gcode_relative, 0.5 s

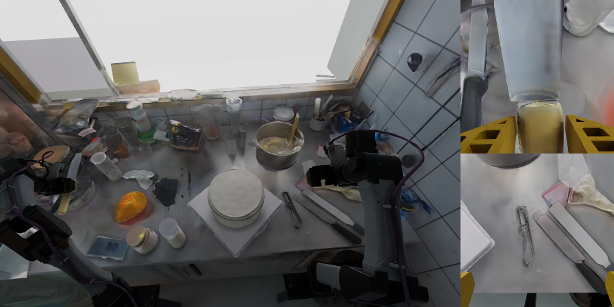R 267 -386 314, 47 1 -88, -1 -100 -1, 93. L 401 642 173, 46 2 -89, 8 -100 2, 32. Camera -75 -54 880, 65 -2 -76, -7 -100 -3

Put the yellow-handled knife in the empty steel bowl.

T2 G91 G1 X16.1 Y16.2 Z-34.6 A-0.6 B5.6 C0.2 S0.0
